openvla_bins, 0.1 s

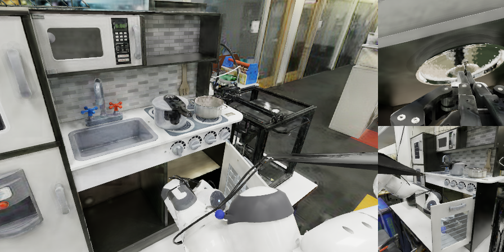R -46 355 1019, -42 32 85, -90 -1 -44, 3. Camera 916, 4 -87 -48

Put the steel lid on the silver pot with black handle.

137 123 117 126 128 125 0
